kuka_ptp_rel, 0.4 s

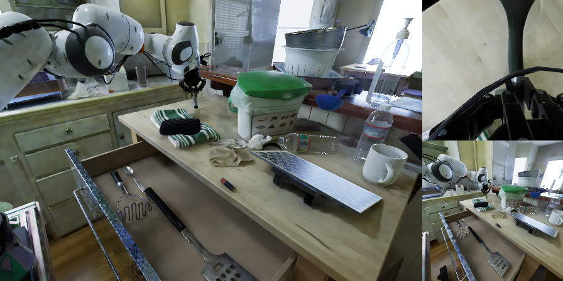R joints 25 56 -9 -49 16 124 138, 809 337 81, 28 24 -93, 81 -57 9, 18. Camera 169 -529 389, 59 66 -46, 76 -65 2

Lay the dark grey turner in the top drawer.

PTP_REL {A1 0.78, A2 -3.22, A3 0.05, A4 -4.09, A5 -0.41, A6 0.81, A7 0.31}
GRIP(0.2)
